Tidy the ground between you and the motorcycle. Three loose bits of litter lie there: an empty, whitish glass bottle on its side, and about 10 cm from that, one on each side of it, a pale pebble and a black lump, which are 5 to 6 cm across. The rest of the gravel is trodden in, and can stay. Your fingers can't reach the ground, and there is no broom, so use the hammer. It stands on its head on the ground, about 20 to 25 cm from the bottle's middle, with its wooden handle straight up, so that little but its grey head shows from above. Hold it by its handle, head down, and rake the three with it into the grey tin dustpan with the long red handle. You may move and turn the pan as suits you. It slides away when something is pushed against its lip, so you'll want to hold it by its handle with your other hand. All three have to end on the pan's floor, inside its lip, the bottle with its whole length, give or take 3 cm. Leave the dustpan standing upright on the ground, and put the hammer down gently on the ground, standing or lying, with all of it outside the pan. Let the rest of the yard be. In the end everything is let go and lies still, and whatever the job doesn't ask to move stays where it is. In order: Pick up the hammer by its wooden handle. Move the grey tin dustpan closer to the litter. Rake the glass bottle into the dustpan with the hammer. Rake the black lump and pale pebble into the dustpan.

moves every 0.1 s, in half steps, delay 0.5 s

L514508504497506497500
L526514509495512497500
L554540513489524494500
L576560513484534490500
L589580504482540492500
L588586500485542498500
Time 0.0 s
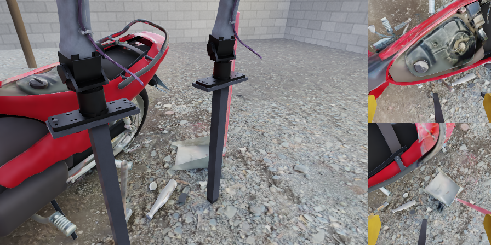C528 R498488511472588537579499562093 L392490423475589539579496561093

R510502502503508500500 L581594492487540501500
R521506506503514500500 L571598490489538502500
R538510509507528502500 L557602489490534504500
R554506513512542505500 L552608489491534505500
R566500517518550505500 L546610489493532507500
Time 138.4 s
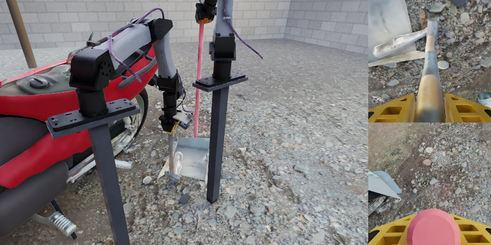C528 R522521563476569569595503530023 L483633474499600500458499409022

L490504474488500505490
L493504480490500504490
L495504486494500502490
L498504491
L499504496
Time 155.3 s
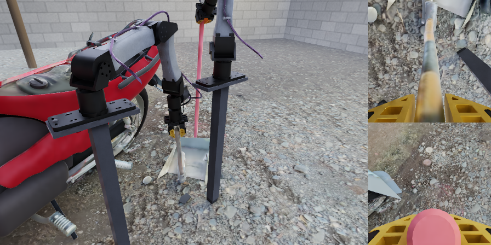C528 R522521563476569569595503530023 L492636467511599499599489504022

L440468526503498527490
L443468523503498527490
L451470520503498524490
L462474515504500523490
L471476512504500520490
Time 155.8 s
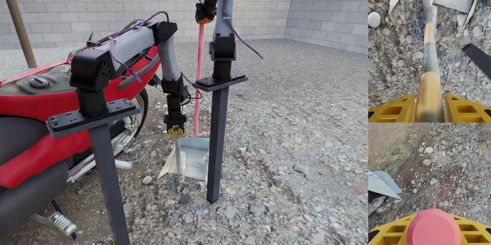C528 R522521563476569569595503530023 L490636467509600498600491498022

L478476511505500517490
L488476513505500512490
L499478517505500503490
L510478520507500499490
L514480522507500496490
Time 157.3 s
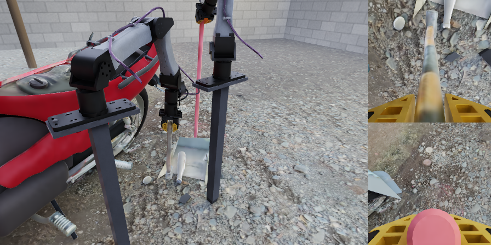C528 R522521563476569569595503530023 L483631471497600499600503499022

L498510494
L499510496
L498518504496500501490
L501526513491500502490
L502536517487502503490
L497550505480502504490
L485556486474502507490
L475558472468502509490
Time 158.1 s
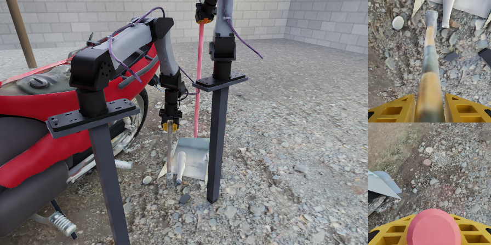C528 R522521563476569569595503530023 L483630471498600499600502499022

L469554453467502511490
L464554441468502509490
L464562433471502510490
L467566430473502508490
L472560432474504507490
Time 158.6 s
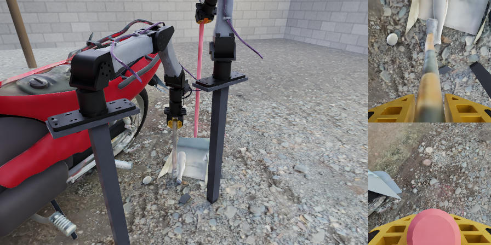C528 R522521563476569569595503530023 L489634484500600502600500499022

L476544433476504506490
L479528443477504504514
L483520454480504504510
L484518458481504503508
L479528446480502504500
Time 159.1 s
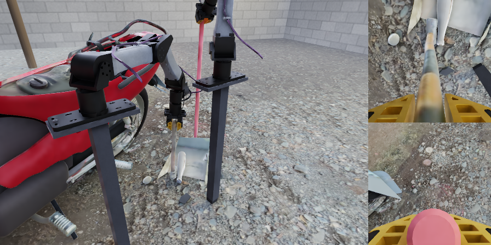C528 R522521563476569569595503530023 L487639484498600498600502500022

L474536432476502506500
L477538438480500504500
L481542445487500503500
L483544456494500502500
L492540475503500500500
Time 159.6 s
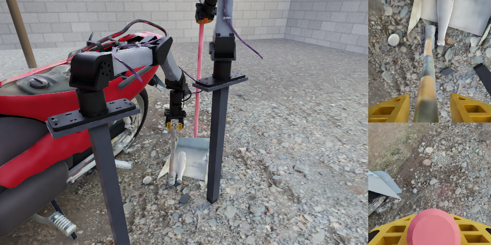C528 R522521563476569569595503530023 L487637485497600497600502499032

L503534503516500497500
L507530517522502494500
L510526523524502494500
L515512535524502494500
L519502542523500496500
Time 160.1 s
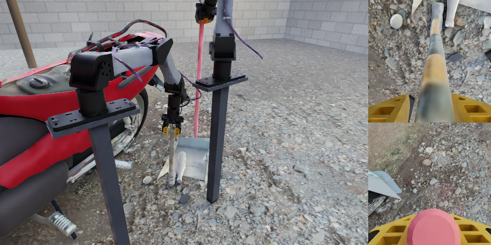C528 R522521563476569569595503530023 L483642474493599487600506497032

L518494545520500496500
L517492541519500497500
L515492538517500498500
L516490536517500498500
L512490532514500498500
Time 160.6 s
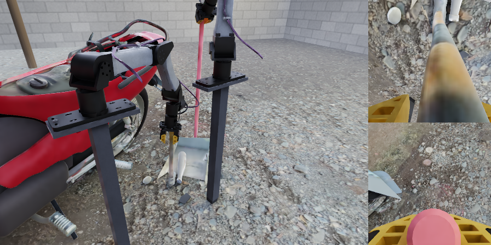C528 R522521563476569569595503530023 L482647471495599490600505497032

L510490526510500499500
L508492515507500499500
L504496507
hold
hold
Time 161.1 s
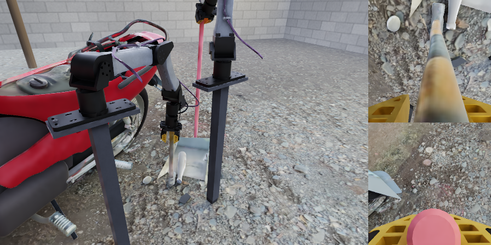C528 R522521563476569569595503530023 L482647474496600495600504497032

L500502494
L500502494
L500502494
L499502496
L500500497
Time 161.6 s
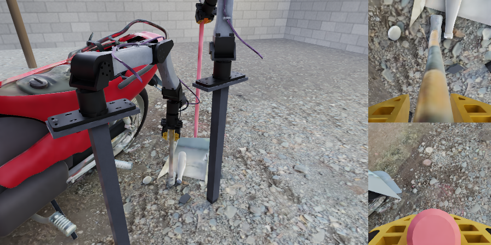C528 R522521563476569569595503530023 L483646477496600498600504498032

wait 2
L500500506
L501500513499500496500
L502500520499500493500
L501502526498500491500
L501506513495500491500
L492514494492500494500
L483524475487500498500
L482526471486500499500
L482526471486500499500
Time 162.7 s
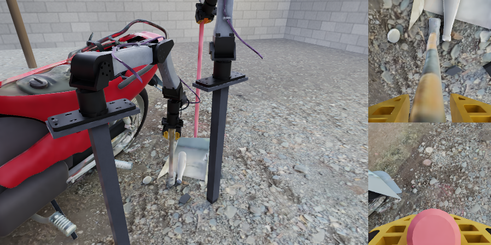C528 R522521563476569569595503530023 L485645481498600502600503497032

L482526471486502499468
L484526476489502499468
L489526478492502499479
L493526477492502499479
L494524478494502500479
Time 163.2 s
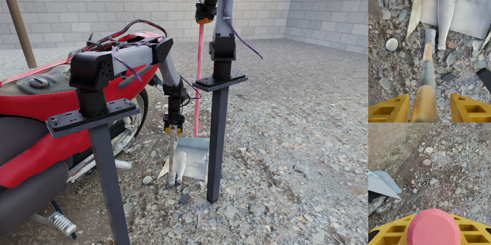C528 R522521563476569569595503530023 L486643483499600503600501498032

L494524478
L494524478
L496520480
L496518480
L497516479
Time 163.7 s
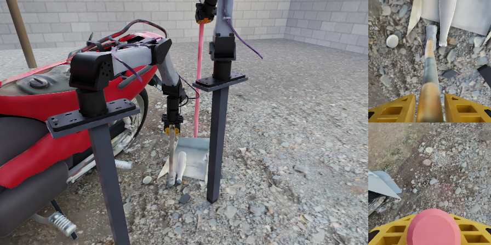C528 R522521563476569569595503530023 L485643483500600500600500498022

L497514479
L497514479
L497514479
L496514477
L496514477
L497514479
L497514479
L496514477
L497514479
L497514479
L497514479
L496514477
L497514479
L496514477
L501516477496502501514
L506516479496502504505
L510518478496502504509
L515508490498502507500
L522492507502502506500
L527480519507502505500
L526480517508502503500
L519482513505502503500
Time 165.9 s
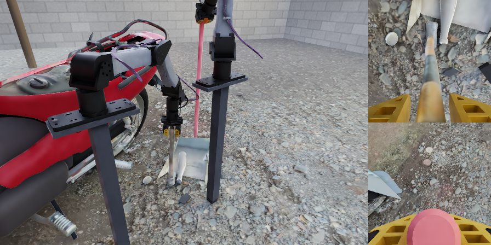C528 R522521563476569569595503530023 L483647480499600497600501497029

L515482511505500503500
L513484512505500503500
L513484512505500503500
L512484511505500503500
L509484513505500503500
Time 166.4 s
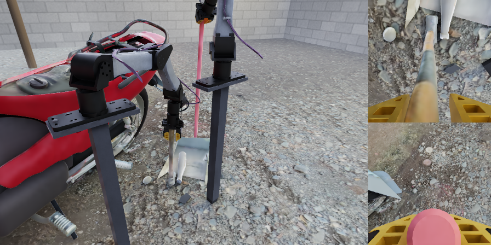C528 R522521563476569569595503530023 L485648479499600495600501496031

L505484514505498503500
L502486514
L500486516
L502486514
L503486513
L503486513
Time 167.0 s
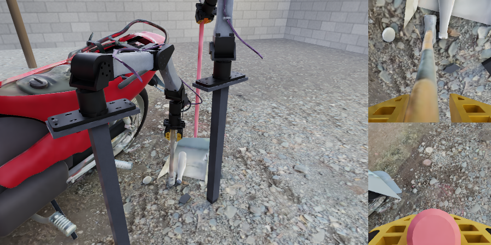C528 R522521563476569569595503530023 L486648478497600496600503494031

L503486513
L505488512
L505488512
L502492509
hold
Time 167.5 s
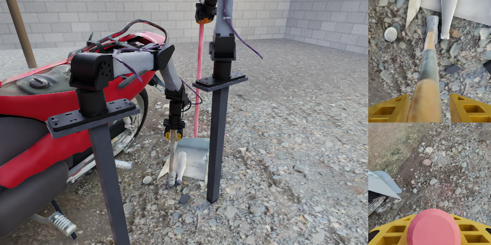C528 R522521563476569569595503530023 L486648479496600497600504496031

hold
hold
hold
L499502499499500499469
L499502499499500499469
L499502499499500499479
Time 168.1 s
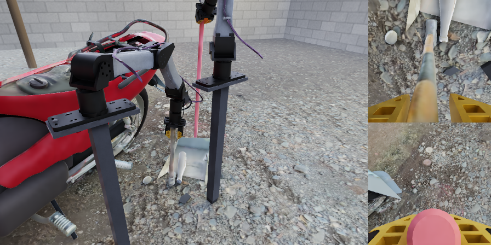C528 R522521563476569569595503530023 L487646480497600498600503496031

L501502499499500499479
L501502499499500499479
L501492499
L500482500
L499474501499500496490
L499464501
L497472500500500494490
L496480501499498493490
L497488503501498492490
L497494500501498492490
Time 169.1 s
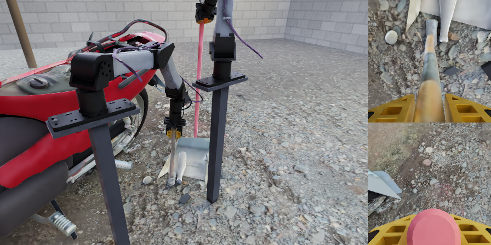C528 R522521563476569569595503530023 L487646480496600498600503496022

L500494500502498493490
L503494500500500494490
L504494502
L504494502
L504494502
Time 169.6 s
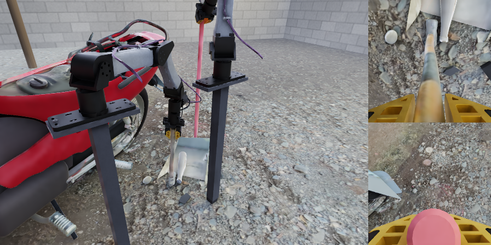C528 R522521563476569569595503530023 L485646480498600499600502497022

L504494502
L504494502
L504494502
L507494502
L507494502
L508494501
L507494502
L507494502
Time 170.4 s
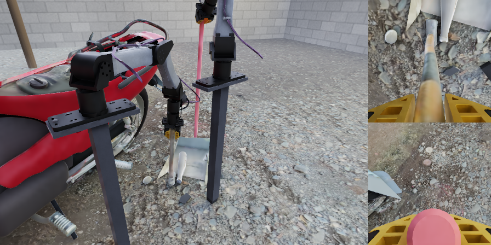C528 R522521563476569569595503530023 L485646479499600499600501498022

L508490501
L508484501
L508484501
L507484502
L507484505
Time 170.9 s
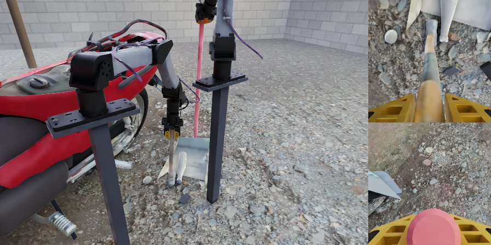C528 R522521563476569569595503530023 L485646479499600499600501498022

L505484506
L507484505
L507484505
L507486505
L505486506
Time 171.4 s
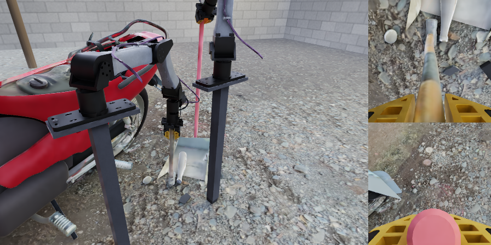C528 R522521563476569569595503530023 L485646479500600499600500497022

L505486506
L501486510
L498486515
L499486520507500502490
L499486523508500503490
L499486523508500503490
L499488523508500503490
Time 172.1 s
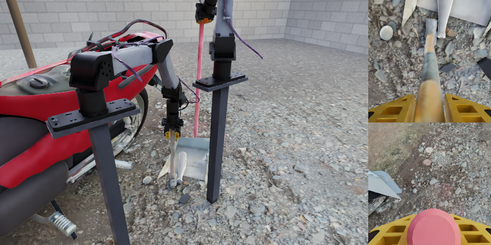C528 R522521563476569569595503530023 L485646477502600496600498498022

L500490521507500502490
L500492518507500502490
L500494516506500500490
L499498511
L499500508
L500504506
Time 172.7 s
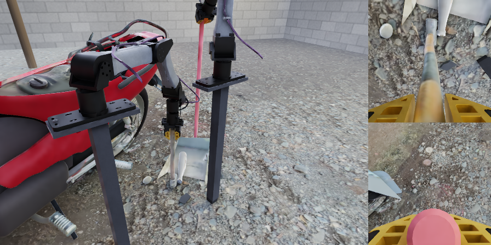C528 R522521563476569569595503530023 L485645477502600496600498498022

L501504504
L501504504
L501504504
L500502503
hold
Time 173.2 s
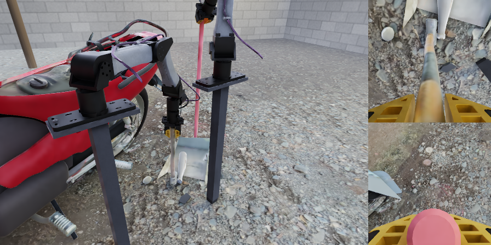C528 R522521563476569569595503530023 L486644479501600498600499498022

hold
hold
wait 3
L504506496500498500490
L507508496500496500490
L519506497501490499490
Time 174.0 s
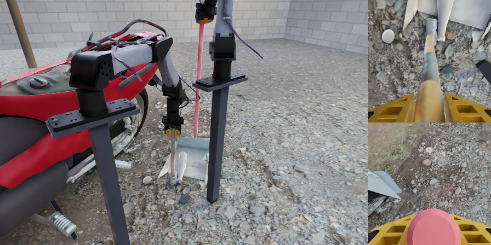C528 R522521563476569569595503530023 L486644479502600499600498498022

L530506498502486496490
L540504497502484496490
L548502500502482493490
L555502502503480492490
L559502504505478488490
L563504505505476485490
L569504506505474482490
L576502507506474479490
L583502512507474478490
